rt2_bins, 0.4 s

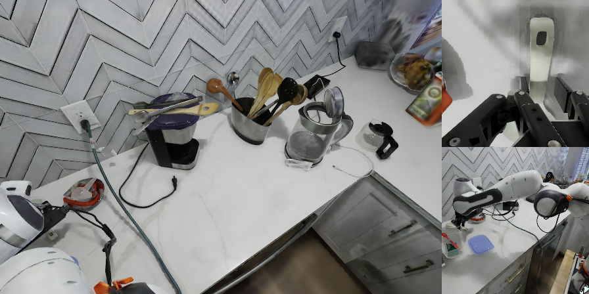R 812 232 29, 27 8 -96, -23 97 2, 35. Camera 230 -74 761, 48 -40 -78, -64 -77 0

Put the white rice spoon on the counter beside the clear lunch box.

0 124 126 158 128 127 128 102
